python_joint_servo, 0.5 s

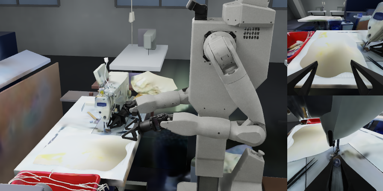R joints -8 -16 23 81 -6 -5 43, 596 5 26, 44 85 -28, 89 -46 1, 19. L joints -30 4 3 -125 5 26 0, 450 249 117, 93 1 -36, 1 -100 0, 89. Camera 141 1729 869, 14 -93 -34, -99 -14 0
right.servo_j([-0.141, -0.281, 0.401, 1.418, -0.113, -0.079, 0.744])
right.gripper.move(0.019)
left.servo_j([-0.527, 0.070, 0.046, -2.189, 0.085, 0.457, -0.005])
left.gripper.move(0.089)

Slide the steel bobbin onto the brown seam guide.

right.servo_j([-0.162, -0.267, 0.411, 1.378, -0.114, -0.060, 0.760])
right.gripper.move(0.000)
left.servo_j([-0.527, 0.072, 0.051, -2.188, 0.088, 0.457, -0.002])
